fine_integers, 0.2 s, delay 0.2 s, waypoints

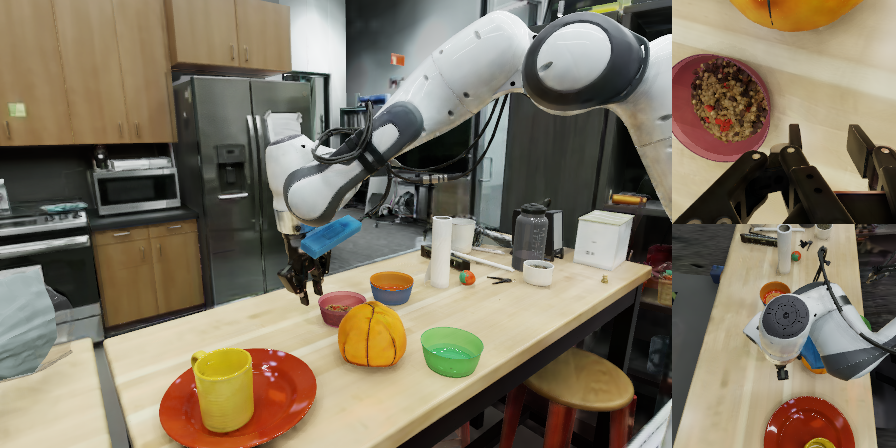R 624 224 106, 5 -18 -98, -20 96 -19, 40. Camera -49 645 463, 78 -57 -24, -59 -81 -2
62363,22415,10553,-3206,30757,-2884,3958

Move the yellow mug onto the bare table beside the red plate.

58505,28981,11553,-3986,31022,-1800,3968
